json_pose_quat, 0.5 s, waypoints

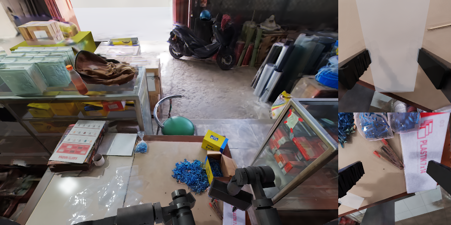R 328 -257 99, 0 0 -100, -42 -91 0, 96. L 284 -33 32, -1 0 -100, 55 -83 0, 66. Base. Camera 58 0 965, 73 1 -68, 0 -100 -1
{"right": {"position": [0.328, -0.257, 0.099], "rotation": [0.001, 0.977, -0.215, 0.000], "gripper": 0.096}, "left": {"position": [0.284, -0.033, 0.032], "rotation": [0.001, -0.958, -0.288, 0.005], "gripper": 0.066}, "base": [0.000, 0.000, 0.000]}

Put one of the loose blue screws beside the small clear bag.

{"left": {"position": [0.285, -0.039, 0.019], "rotation": [0.000, -0.955, -0.296, 0.001], "gripper": 0.080}}
